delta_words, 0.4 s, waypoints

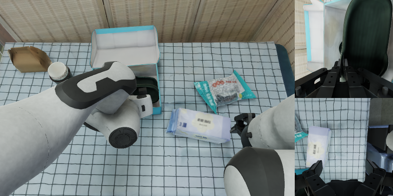R 232 545 74, -1 100 -2, 0 -2 -100, 85. L -87 725 326, -8 69 71, 14 72 -68, 5. Camera 849, 0 93 37, 100 0 0

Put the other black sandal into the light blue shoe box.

L right 3 down 4 near 1 tipleft 1 close 5
